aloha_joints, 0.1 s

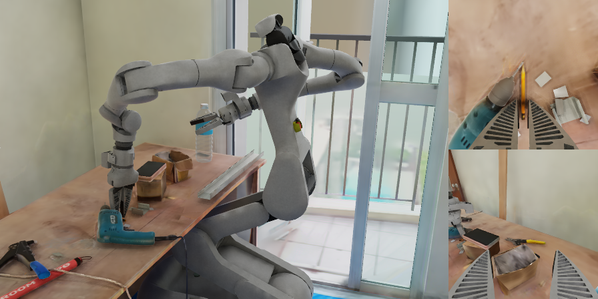R joints -148 -30 39 -145 38 -4 24, 203 -234 192, 81 48 -34, 52 -86 0, 119. L joints -29 54 124 -107 -133 49 46, 298 246 20, 9 7 -99, -39 -91 -11, 18. Base. Camera -544 1681 845, 29 -89 -34, -95 -31 0
[-0.498, 0.950, 2.163, -1.873, -2.325, 0.855, 0.810, 0.15, -2.575, -0.532, 0.677, -2.533, 0.660, -0.071, 0.418, 0.99, 0.000, 0.000, 0.000]

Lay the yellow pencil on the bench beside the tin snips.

[-0.496, 0.949, 2.166, -1.872, -2.322, 0.851, 0.809, 0.15, -2.575, -0.532, 0.677, -2.533, 0.660, -0.071, 0.418, 1.00, 0.000, 0.000, 0.000]
